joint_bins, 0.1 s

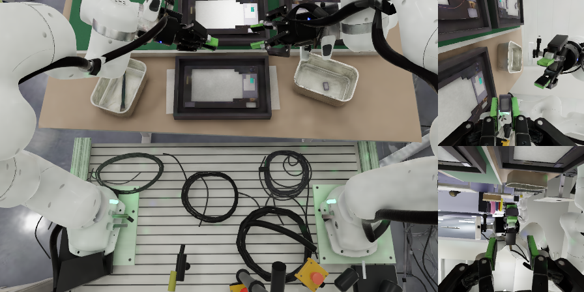R joints 14 -11 1 -144 87 114 44, 419 -89 200, 3 95 -32, -99 -1 -12, 39. L joints -28 -4 3 -138 -85 123 44, 420 29 165, -3 -90 -43, -13 -42 90, 16. Camera -144 10 973, 31 0 -95, 0 -100 0

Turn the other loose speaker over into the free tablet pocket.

129 139 126 129 143 111 123 122 129 131 131 125 111 111 134 0
